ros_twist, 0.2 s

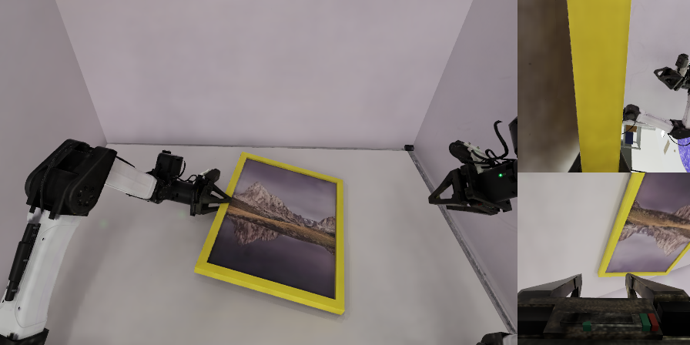R 276 -369 237, 39 41 -83, -9 91 41, 46. L 421 88 71, -12 -98 -17, -2 -17 99, 21. Camera -168 3 688, 76 0 -65, 1 -100 1

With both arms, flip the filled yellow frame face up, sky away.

right_twist: {linear: {x: -0.001, y: -0.001, z: -0.002}, angular: {x: 0.00, y: 0.00, z: 0.00}}
right_gripper: {position: 0.046}
left_twist: {linear: {x: 0.000, y: 0.000, z: 0.000}, angular: {x: 0.00, y: 0.00, z: 0.00}}
left_gripper: {position: 0.000}
